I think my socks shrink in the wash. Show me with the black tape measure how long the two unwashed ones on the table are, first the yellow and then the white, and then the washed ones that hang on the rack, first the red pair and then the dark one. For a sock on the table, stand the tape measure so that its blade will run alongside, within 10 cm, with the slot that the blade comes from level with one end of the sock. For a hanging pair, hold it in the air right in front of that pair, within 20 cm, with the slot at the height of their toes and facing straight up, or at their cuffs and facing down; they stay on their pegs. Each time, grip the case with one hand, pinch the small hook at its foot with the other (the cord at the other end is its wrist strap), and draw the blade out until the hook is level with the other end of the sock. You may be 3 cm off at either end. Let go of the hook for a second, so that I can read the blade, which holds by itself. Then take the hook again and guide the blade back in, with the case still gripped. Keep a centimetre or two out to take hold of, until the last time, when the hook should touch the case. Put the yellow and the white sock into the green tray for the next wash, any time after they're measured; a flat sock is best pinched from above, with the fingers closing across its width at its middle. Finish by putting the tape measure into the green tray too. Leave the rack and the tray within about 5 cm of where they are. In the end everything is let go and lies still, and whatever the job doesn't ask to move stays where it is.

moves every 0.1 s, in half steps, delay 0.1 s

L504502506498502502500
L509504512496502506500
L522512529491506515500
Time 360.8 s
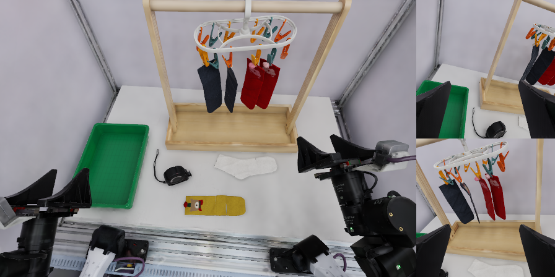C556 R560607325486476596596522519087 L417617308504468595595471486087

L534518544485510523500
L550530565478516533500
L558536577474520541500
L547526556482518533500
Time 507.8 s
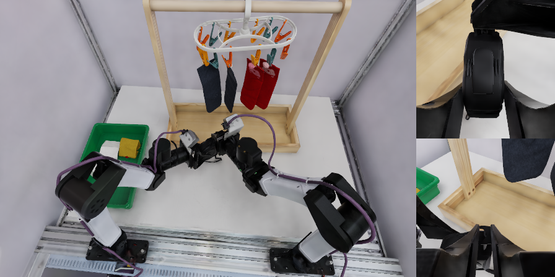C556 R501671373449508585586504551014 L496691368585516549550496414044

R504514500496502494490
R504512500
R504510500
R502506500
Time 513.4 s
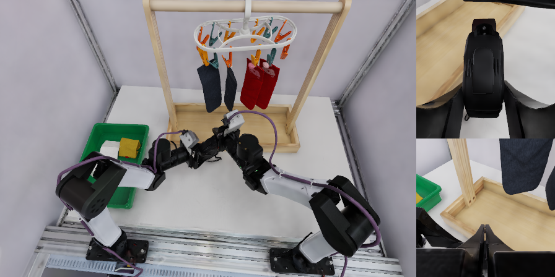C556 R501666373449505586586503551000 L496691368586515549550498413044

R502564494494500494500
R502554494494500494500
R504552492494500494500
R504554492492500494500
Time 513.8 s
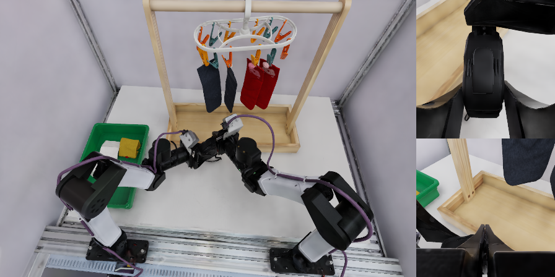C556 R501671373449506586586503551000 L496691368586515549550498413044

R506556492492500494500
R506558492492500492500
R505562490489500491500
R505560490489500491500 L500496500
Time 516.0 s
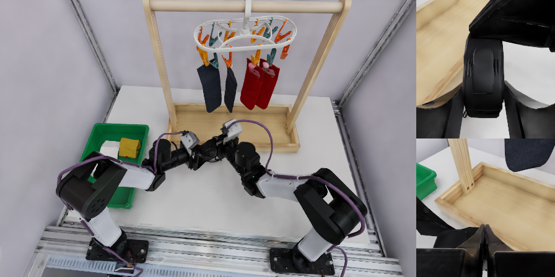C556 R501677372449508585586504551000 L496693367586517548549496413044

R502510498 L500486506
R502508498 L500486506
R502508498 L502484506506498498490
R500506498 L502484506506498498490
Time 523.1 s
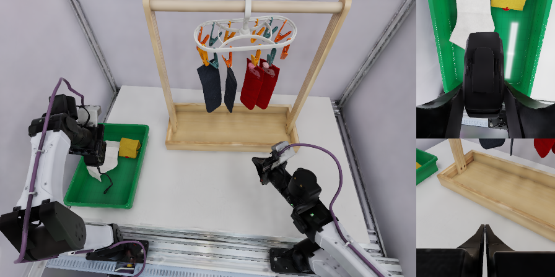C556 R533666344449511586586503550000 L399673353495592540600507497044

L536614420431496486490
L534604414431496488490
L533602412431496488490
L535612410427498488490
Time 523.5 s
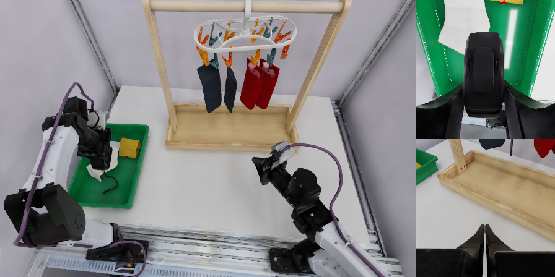C556 R533666344449511586586503550000 L400682354496595531600505496044

L533606402427498488490
L531592398429496488490
L529580398433496490490
L529576396435496489490
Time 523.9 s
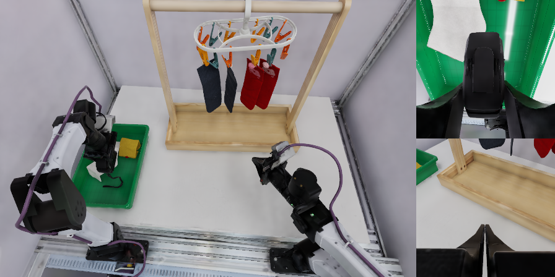C556 R533666344449511586586503550000 L401690355497597523600504495044

L530574394433498490490
L532574390433498488490
L530568390433498488490
L530566388435496487490
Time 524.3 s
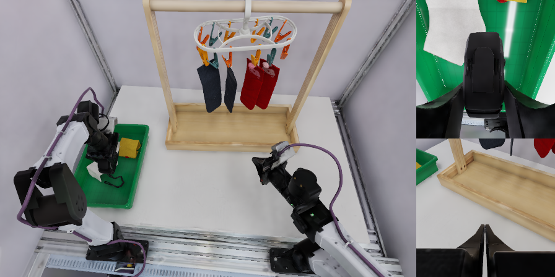C556 R533666344449511586586503550000 L401693355497598520600504495044

L530566384433496488490
L530562384435498489490
L530558384435498489490
L530552384437498489490
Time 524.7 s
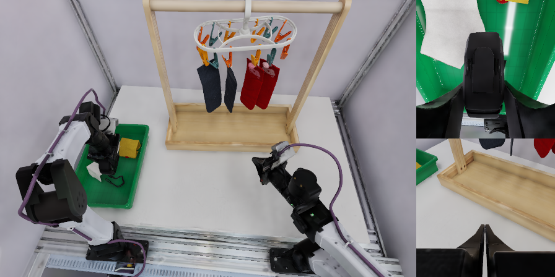C556 R533666344449511586586503550000 L401696356497598518600504495044

L530548384437498489490
L530548384437498489490
L530548384437498489490
L530544386439498489490
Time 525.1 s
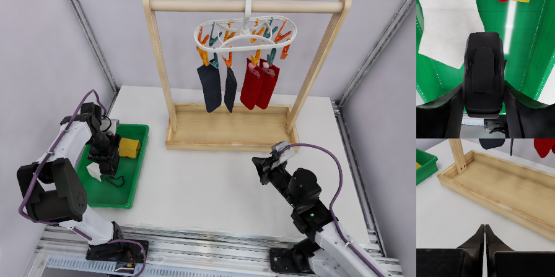C556 R533666344449511586586503550000 L402698355497599515600503495044

L524528395447498489490
L517506411458498492490
L512490427468498494490
L511488437472500493490
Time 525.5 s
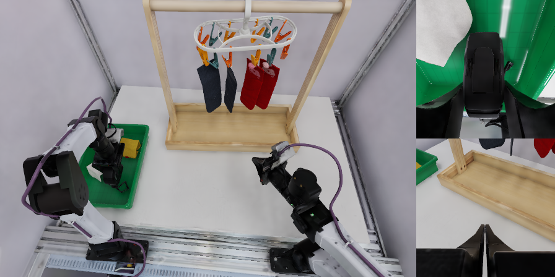C556 R533666344449511586586503550000 L404704349500600502600500496044

L509488443476500495490
L507490452478500495490
L508490460482500497490
L506492470486500497490
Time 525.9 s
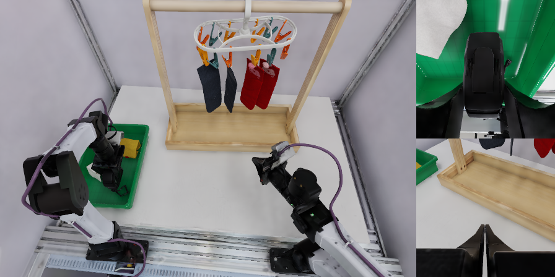C556 R533666344449511586586503550000 L405703345501600497600499496044

L505492478490500497490
L501494486494500498490
L502496494
hold
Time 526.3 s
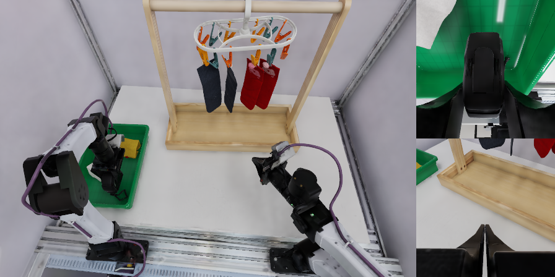C556 R533666344449511586586503550000 L405703342502600491600498496044

L500498504
L498498506
L498498506
L498498506
L498498506
L498498506
L498498506
L498498504
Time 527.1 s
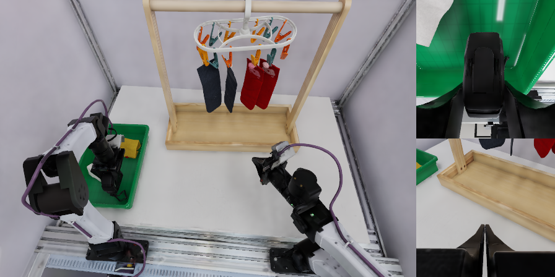C556 R533666344449511586586503550000 L405702341502600490600498496044

L500498504
hold
hold
hold
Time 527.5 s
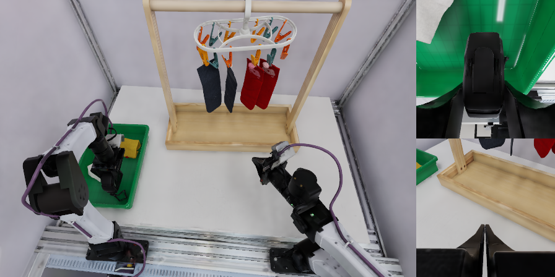C556 R533666344449511586586503550000 L405702342502600491600498496044

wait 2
L498504504502500500490
L498508508504500502490
L497516510
L499526512506500502490
L498534506
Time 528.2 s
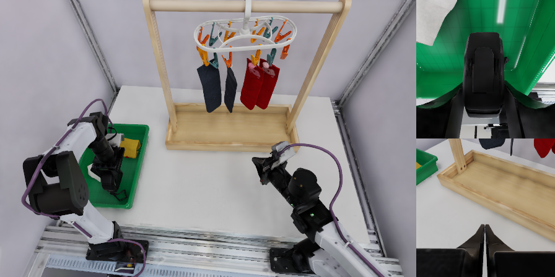C556 R533666344449511586586503550000 L405702343502600493600498496044

L500540498
L501544488496500498490
L503538484492500498490
L505538482492500498490
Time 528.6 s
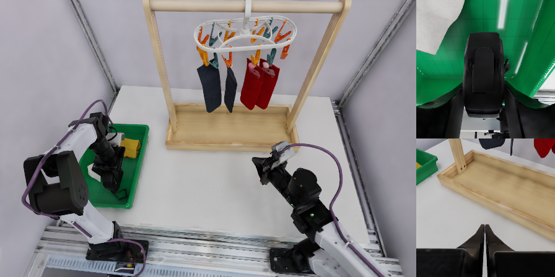C556 R533666344449511586586503550000 L405704344501600496600499496044

L505538480492500498490
L505538478492500498490
L505536476490500499490
L505534478490500499490
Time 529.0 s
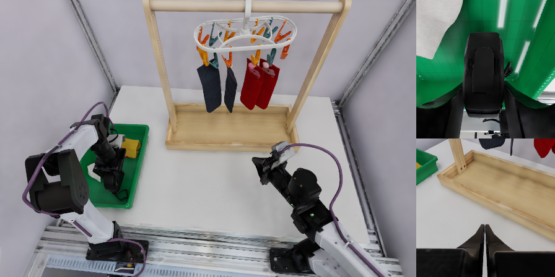C556 R533666344449511586586503550000 L405707344501600495600499496044

L505530480490500499490
L503526480492500498490
L503524478492500498490
L503522478492500498490
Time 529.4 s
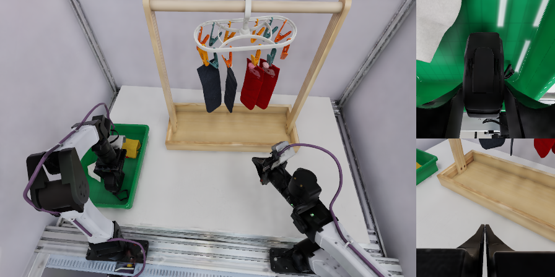C556 R533666344449511586586503550000 L405708344501600494600498496044

L505522478492500498490
L505518482494500498490
L503512488
L502506496
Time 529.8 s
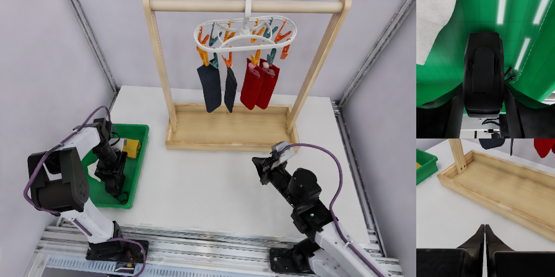C556 R533666344449511586586503550000 L405710342502600492600498496044

L500504496
L502504494
L500502494
L502502496498500500525
L500502496498500500525
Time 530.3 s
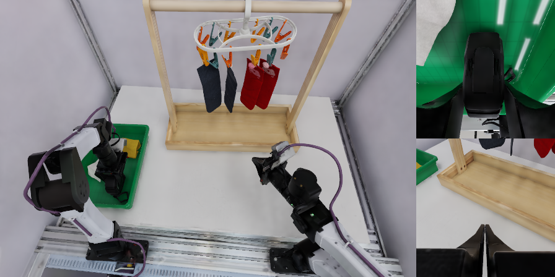C556 R533666344449511586586503550000 L405711342502600492600498496044

L500502496498500500524
hold
L500498504
L500498504
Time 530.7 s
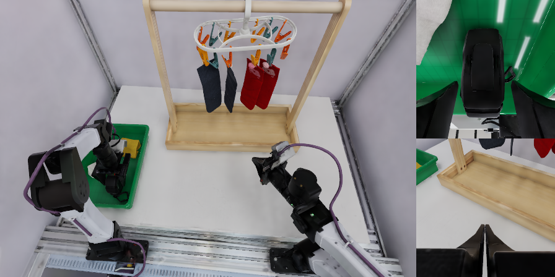C556 R533666344449511586586503550000 L405711341502600491600498496068

L500498506
L502488498502502498500
L504476492
L503448486510502495500
L503422486520504495500
L503396478532506494500
L502386468538506494500
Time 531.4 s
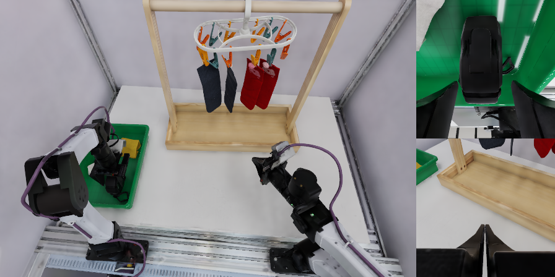C556 R533666344449511586586503550000 L406706339502600494600498496068

L501400444538506494500
L502418422534506492500
L504448424524506493500
L505466442518506495500
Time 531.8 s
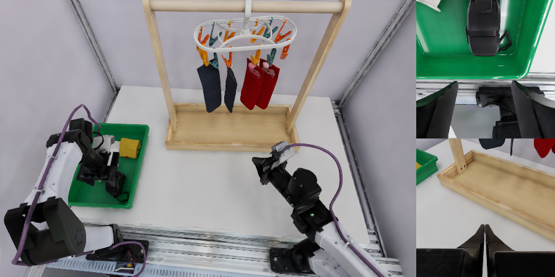C556 R533666344449511586586503550000 L405690331502599513600498496068

L506482466512506495500
L505492476510504495500
L501492482510504495500
L501490488510504495500
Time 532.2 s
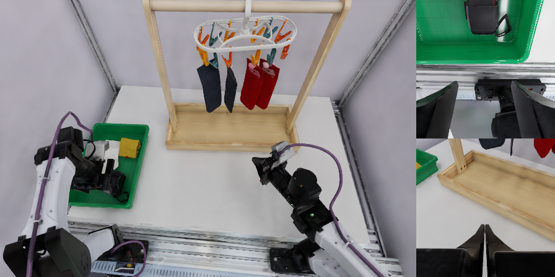C556 R533666344449511586586503550000 L405686324503598518600498495068

L501486488514502497500
L499486488514500499500
L502488492514500499500
L502492496510502497500
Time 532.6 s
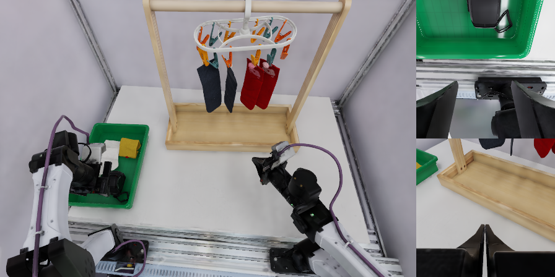C556 R533666344449511586586503550000 L404685321502598522600499497068

L504498502506504498500
L504500504506504496500
L504500506506504498500
L504500506506504498500
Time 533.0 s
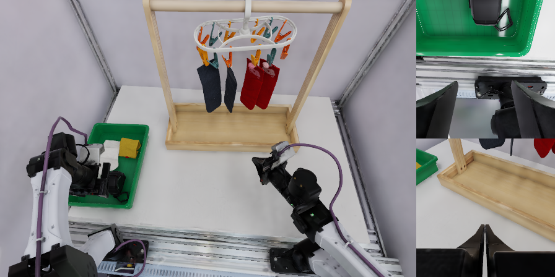C556 R533666344449511586586503550000 L404684320502597523600499497068

L502500508506504498500
L500498508506502500500
L498498508
L498498508
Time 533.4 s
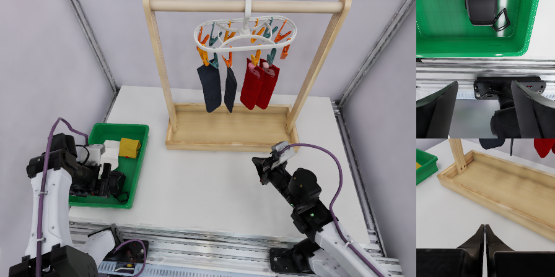C556 R533666344449511586586503550000 L405684320504597524600497495068

L498498506
L498500504
hold
hold
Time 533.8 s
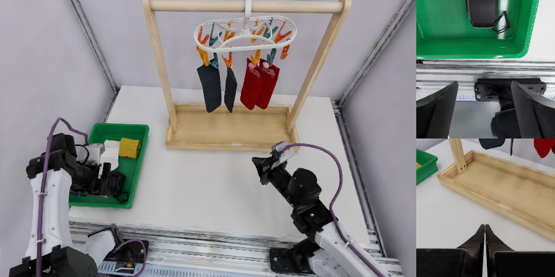C556 R533666344449511586586503550000 L405684321503597525600498495068

hold
hold
hold
hold
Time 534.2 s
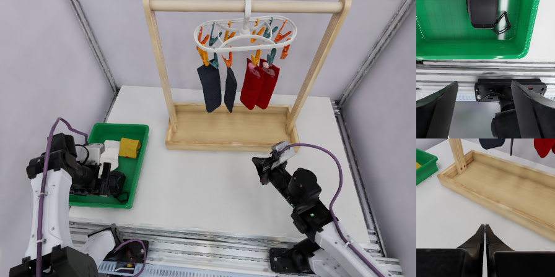C556 R533666344449511586586503550000 L404684321503597526600498495068

hold
hold
hold
hold
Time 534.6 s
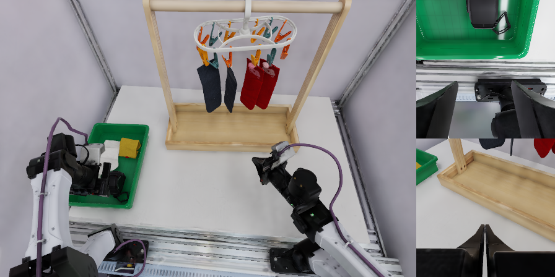C556 R533666344449511586586503550000 L404684321503597526600498495068

hold
hold
hold
hold
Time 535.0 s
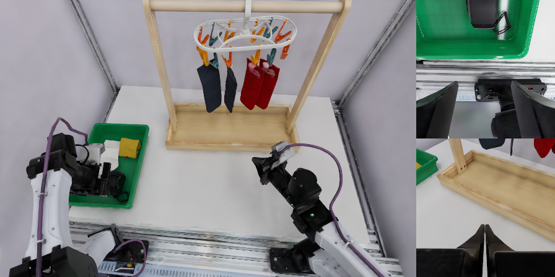C556 R533666344449511586586503550000 L404684321503597526600498495068

done
